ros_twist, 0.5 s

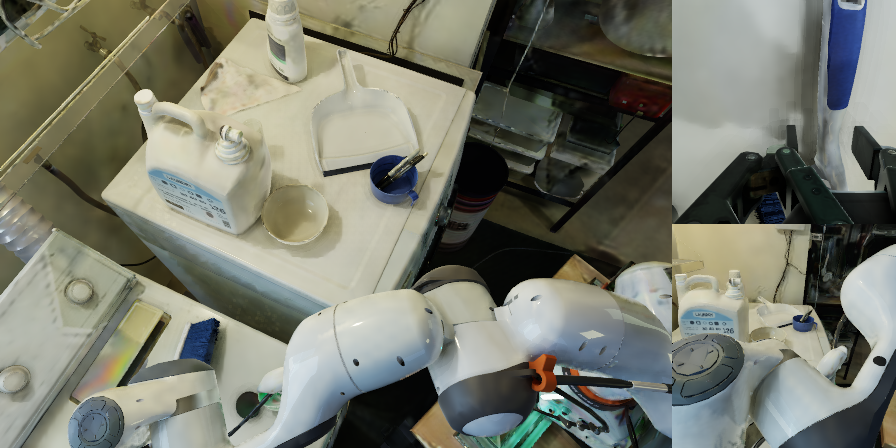R 486 658 66, 18 1 -98, 89 41 16, 46. Camera 222 453 969, 35 -30 -89, -65 -76 0

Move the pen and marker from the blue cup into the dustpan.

twist: {linear: {x: 0.001, y: -0.001, z: 0.070}, angular: {x: 0.00, y: 0.00, z: 0.00}}
gripper: {position: 0.046}
